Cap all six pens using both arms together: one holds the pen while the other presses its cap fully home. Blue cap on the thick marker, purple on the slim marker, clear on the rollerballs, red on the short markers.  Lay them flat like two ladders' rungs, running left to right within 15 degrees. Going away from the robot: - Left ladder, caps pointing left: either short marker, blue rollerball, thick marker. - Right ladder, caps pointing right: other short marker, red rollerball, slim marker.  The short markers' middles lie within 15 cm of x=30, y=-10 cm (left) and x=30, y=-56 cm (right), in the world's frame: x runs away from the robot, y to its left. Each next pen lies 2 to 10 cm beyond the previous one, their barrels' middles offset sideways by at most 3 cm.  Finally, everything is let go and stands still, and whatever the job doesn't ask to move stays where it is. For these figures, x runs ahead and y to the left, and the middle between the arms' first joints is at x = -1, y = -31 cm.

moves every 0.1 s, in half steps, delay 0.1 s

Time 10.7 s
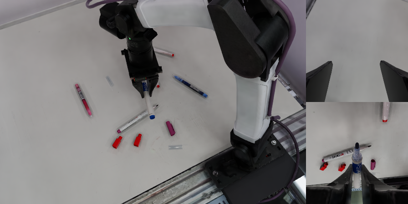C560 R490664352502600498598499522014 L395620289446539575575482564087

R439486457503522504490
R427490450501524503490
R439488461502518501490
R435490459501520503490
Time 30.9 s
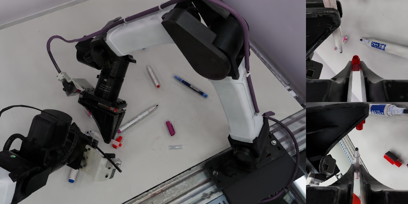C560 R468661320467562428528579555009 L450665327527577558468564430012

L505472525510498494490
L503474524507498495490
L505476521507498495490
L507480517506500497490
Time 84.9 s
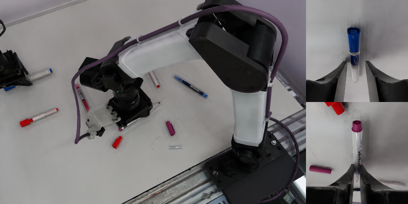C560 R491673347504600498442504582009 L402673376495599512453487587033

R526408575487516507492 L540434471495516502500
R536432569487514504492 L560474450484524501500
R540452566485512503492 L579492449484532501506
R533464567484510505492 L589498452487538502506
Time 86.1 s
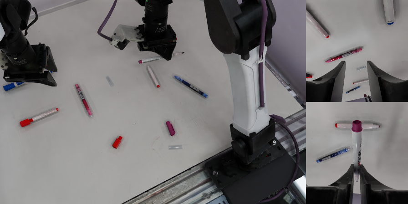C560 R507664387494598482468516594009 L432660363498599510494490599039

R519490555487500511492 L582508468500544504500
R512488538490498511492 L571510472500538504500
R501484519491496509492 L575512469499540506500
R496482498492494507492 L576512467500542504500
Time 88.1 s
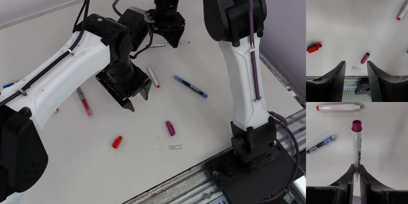C560 R511663395489596474469521593009 L490659343506599515575486564039

L561556469495538513500
L553558467494534512500
L549558471494532512500
L539558473494528512500
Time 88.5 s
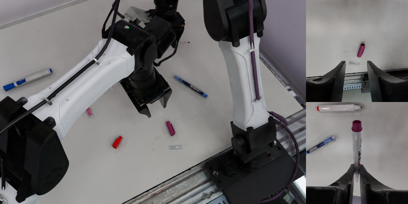C560 R511663395489596474468521593009 L501661340508599515585485550039

L530560477494524512500
L520560479494520512500
L516558483494516512500
L512558486494514512500
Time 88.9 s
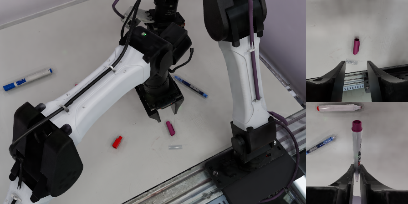C560 R511663395489596474468521593009 L506663337508599515590486542039

L512556486494512512500
L508556484494512512500
L508556484494512512500
L506556485494512511500
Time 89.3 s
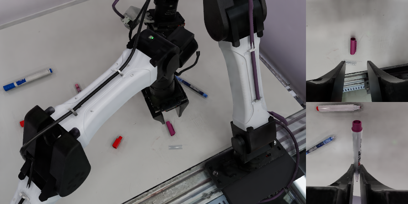C560 R511663396488596475468520593009 L508665336508599514591487538039

L504552488496510512500
L498550490494506511500
L497550492494506511500
L497550494494504511500
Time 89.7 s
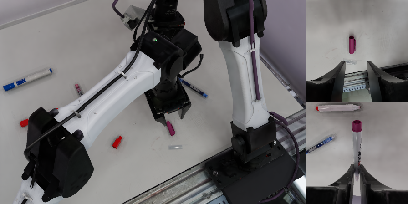C560 R511663396488596475468520593009 L509665336508599514592487536039

L497548494494504511500
L495548493494504511500
L496544491495504509500
L495528493496502507500
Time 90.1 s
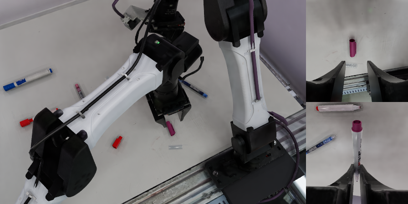C560 R511663396488596475468520593009 L509670335505599512593491535039

L497512496
L499504502
hold
hold
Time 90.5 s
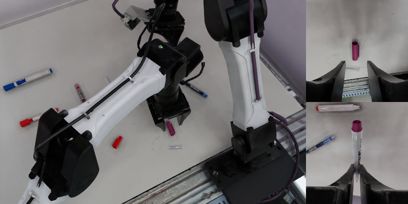C560 R511663396488596475468520593009 L509672335503599511594493535039

L501496503
L502494501
L502494501
L502494501
L502494501
L500494500
L500496500
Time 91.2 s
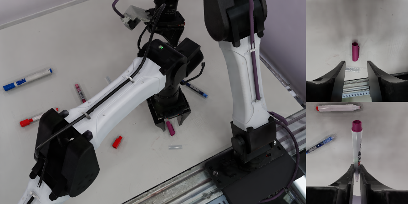C560 R511663396488596475468520593009 L509671335504599512594493535039

hold
L499510497
L501518498501502498500
L500526496
L504514500505504496500
L511496508508504493500
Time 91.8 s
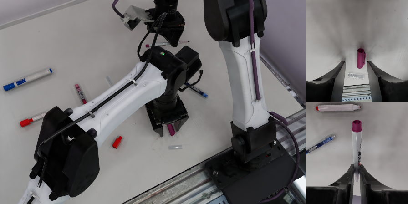C560 R511663396488596475468520593009 L507679333500600507594498535039

L514482512509504491500
L515486510509504491500
L515490510508502493500
L513492509508502493500
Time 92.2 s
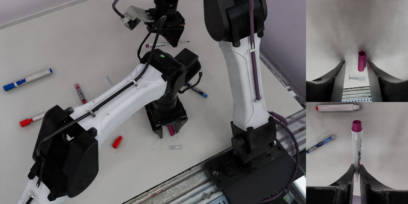C560 R511663396488596475468520593009 L507679333501600508594497534039

L512494511508502493500
L513498509508502493500
L515500510508502493500
L515500510508502493500
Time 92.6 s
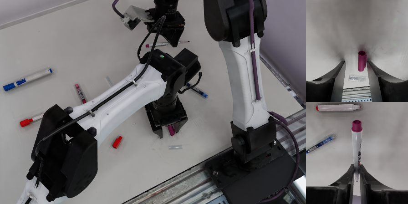C560 R511663396488596475468520593009 L507679333501600509594496534039

L513500509508502493500
L515500510508502493500
L512500511507502495500
L512500511505502494500
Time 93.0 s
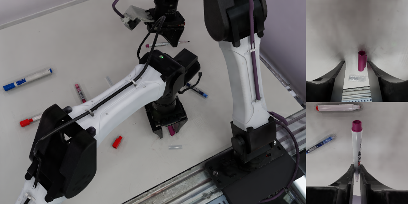C560 R511663396488596475468520593009 L507679333501600509594496534039

L513500509505502494500
L513500509505502494500
L513500509505502494500
L512500511505502494462
L512500511505500494462
L511500508505500496474
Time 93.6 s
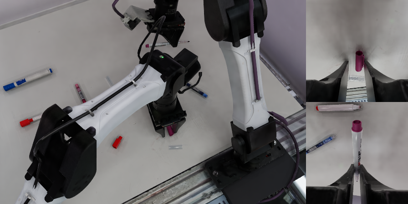C560 R511663396488596475468520593009 L508678334503599511594493533013

L504500500501500498488
L503500499501500498488
L501500498500500500488
hold
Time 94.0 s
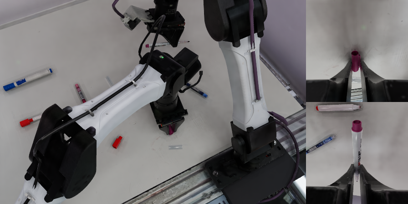C560 R511663396488596475468520593009 L508678334504599512594492533013

hold
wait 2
R476500485498508504492 L501470498
R454500471497514505492 L501440498501500498490
R452500471496514507492 L499438497
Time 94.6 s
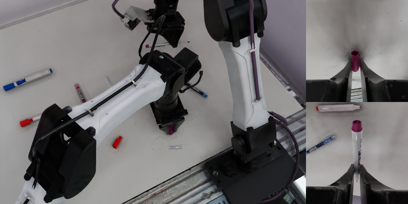C560 R510664394489596475471521593009 L509676335505599513594491532013

R434494463496518512492 L494436495
R424488460493522517492 L486436488496500503490
R418486455491526518492 L487424491
R408486447486528518492 L478434482501494498490
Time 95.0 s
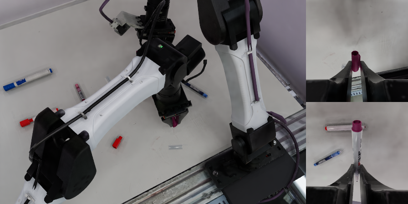C560 R501664388485595473477523594009 L511665336509598517594486532013

R430488461490522515492 L472466476496492503490
R454490476491516513492 L467494472493494505490
R475490491494512511492 L493470501504494497490
R486490497497508510492 L502464510506494492490
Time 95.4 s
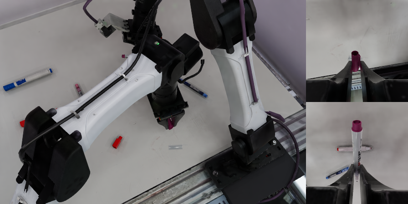C560 R494664383481594471483526595009 L508665333505599513594491533013

R487490500500506509492 L499464506505494494490
R488492501500504509492 L499464506505494494490
R490490502501502507492 L498466504505496496490
R493492501 L496478503
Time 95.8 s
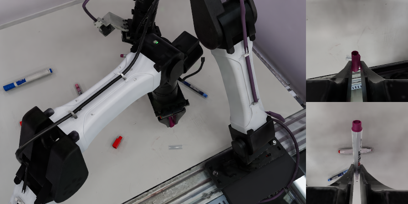C560 R493664383478593471484526595009 L508661333508598516593487534013

R496496500 L495494502
L494506499
L495510497
L497510496
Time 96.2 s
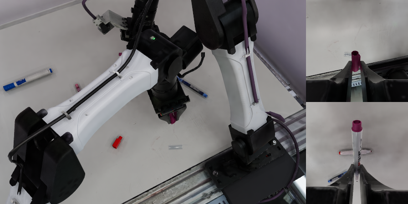C560 R492663383477593471484526595009 L509659333509598517593486534013

L495510497
L496510498
L495510497
L497510496
L499508497
L499508497
L498508499
L499508502
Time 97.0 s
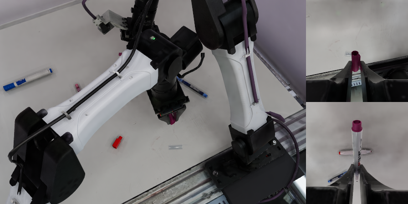C560 R492663383477593471484526595009 L508659333508598516593487534013

L499508502
L500508500
L500508500
L500508500
L500508500
R476500485495508502492 L482508486505490494490
R453498469488514505492 L464510470514480487490
R429498454481520506492 L456498463520474479490
R411498442477522509492 L479444493537470463490
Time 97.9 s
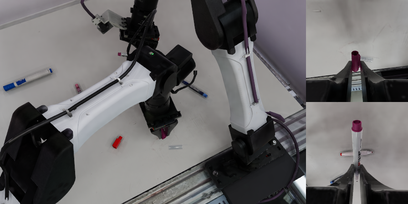C560 R490663381475592470489528595009 L498672321499600507592498539013

R404500438475522509492 L508416529551470454490
R402502442471524508492 L502430530546470456490
R403506445468526506492 L489454521538470461490
R404510445466528505492 L479468514532470465490
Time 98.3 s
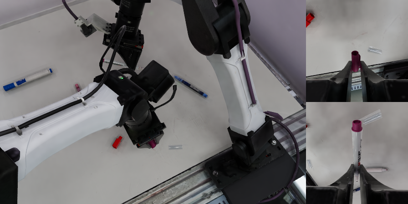C560 R477660372470588464497537593009 L495666319512596524585477547013

R406514437461526502492 L476466512532468465490
R406512433460526499492 L478456516533468463490
R410510439462524500492 L482450518533470463490
R413510434461524497492 L478450520533470463490
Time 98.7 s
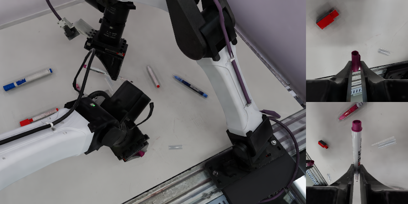C560 R466661363465582455507551586009 L488667315518593533576466555013

R414508430457522496492 L475454518533468463490
R421508439462520496492 L475460518529470466490
R420508433458520494492 L474460520530468464490
R425508427457520491492 L471458525531468462490
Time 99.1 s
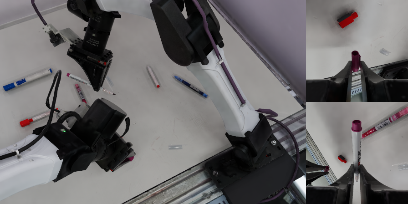C560 R456660354463576446517563576009 L481667312522587543564453561013

R432506435462518491492 L474460525529470466490
R437508431462514491492 L472456533528470467490
R445506433463512489492 L480454539527472469490
R449508437464512490492 L479458541526474473490
